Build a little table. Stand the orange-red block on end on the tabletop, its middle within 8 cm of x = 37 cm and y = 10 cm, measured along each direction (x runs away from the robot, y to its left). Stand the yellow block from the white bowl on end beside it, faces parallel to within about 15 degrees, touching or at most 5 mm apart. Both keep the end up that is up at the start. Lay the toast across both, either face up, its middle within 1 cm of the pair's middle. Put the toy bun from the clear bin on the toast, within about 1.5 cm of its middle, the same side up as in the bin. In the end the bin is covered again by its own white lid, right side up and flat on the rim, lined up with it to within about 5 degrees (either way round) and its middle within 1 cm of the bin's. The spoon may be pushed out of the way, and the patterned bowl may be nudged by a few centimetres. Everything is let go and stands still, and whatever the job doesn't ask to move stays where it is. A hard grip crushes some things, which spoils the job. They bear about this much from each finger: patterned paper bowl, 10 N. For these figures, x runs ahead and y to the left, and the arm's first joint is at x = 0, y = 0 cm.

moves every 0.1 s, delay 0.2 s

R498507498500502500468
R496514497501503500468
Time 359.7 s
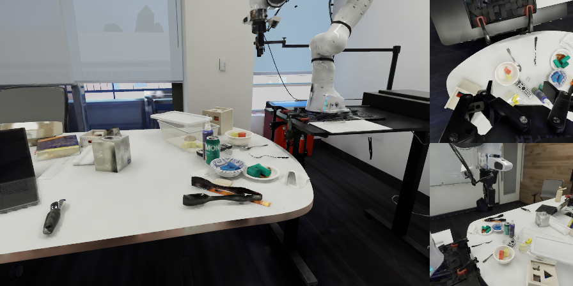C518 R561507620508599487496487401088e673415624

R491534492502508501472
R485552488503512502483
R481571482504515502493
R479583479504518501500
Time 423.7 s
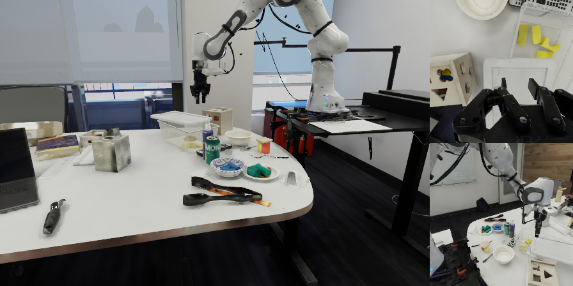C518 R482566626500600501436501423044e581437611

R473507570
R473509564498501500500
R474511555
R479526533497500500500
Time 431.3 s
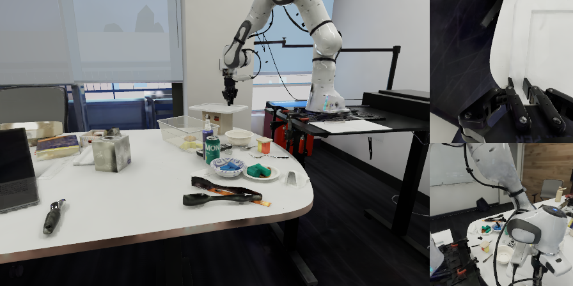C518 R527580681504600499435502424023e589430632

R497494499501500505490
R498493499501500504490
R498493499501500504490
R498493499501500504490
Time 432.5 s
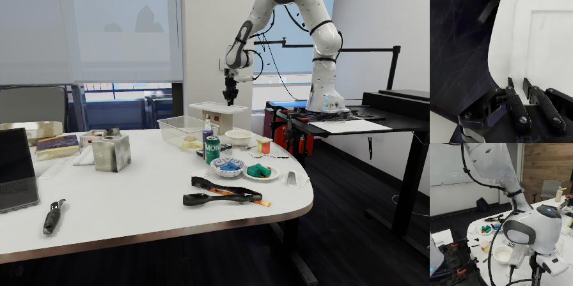C518 R527579680499600500435499424023e591429633

R500502501
R500502501
R500502501
R500502501
R500502501
R500502501
R500502501
R500505502
R500508503
R500510503
R498510503
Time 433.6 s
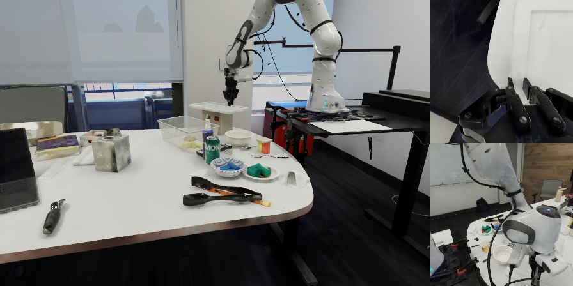C518 R528580680500600499435499424023e590429633

R496508502
R495505502
R494503502501499501533
R494502503501499501533
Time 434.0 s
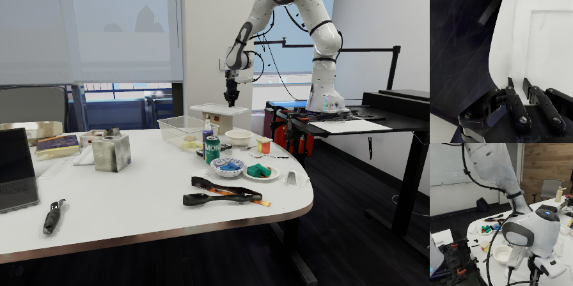C518 R529581680501600499435500424023e590430634

R494501503501500501533
R494501503501500501524
R495502502500500500514
R496502502500500500505
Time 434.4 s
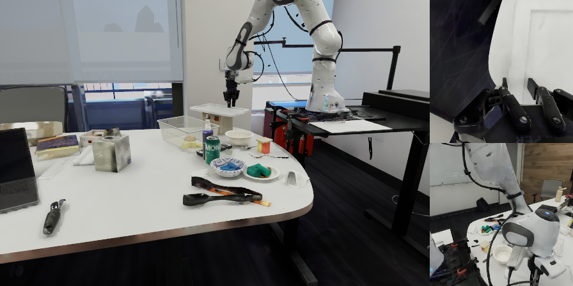C518 R528581680500600500435500424054e589430634

R498503501
R499502501
hold
hold
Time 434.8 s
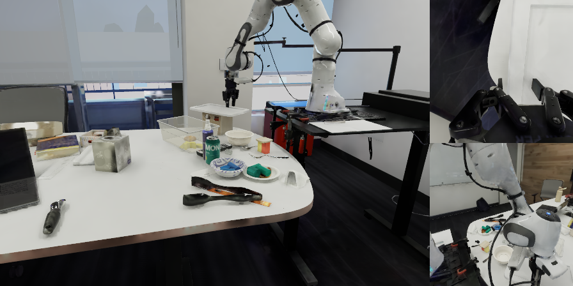C518 R527582681500600500435500424056e589431634

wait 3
R501492499
R501485499
R494475491500498500500
R487467483500496499500
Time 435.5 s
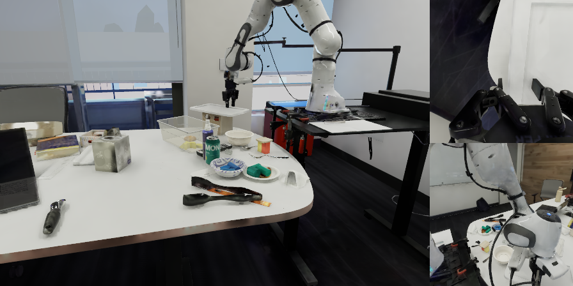C518 R526582681500600500435500424056e589431634

R473468467500484499500
R461473454500474498500
R452484444500466498532
R447494439500462497532
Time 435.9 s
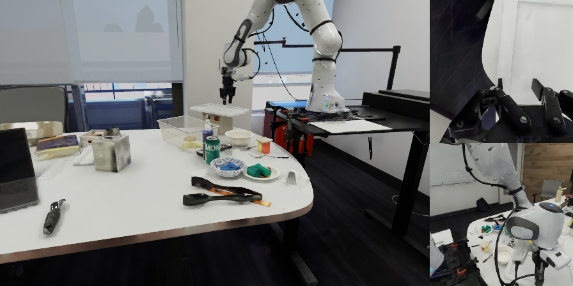C518 R518575675498600500444499417056e590429631

R444502440501461497528
R442509443502461497518
R440513446502461497509
R439515447503461497500
